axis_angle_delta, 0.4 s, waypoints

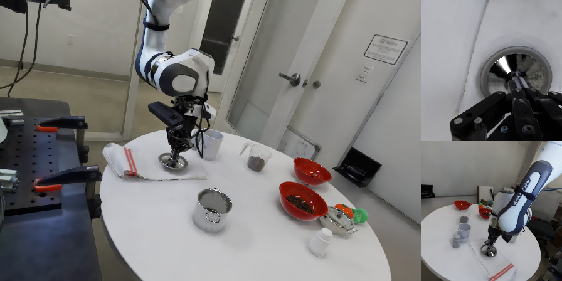R 488 113 44, -2 -1 -100, -21 98 -1, 2. Camera 123 -516 476, 56 72 -42, 83 -48 28

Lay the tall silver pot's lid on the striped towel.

position: 0.4 0.4 -1.4; rotation: 0.47 -0.68 -0.57 1.7; gripper: 0.0
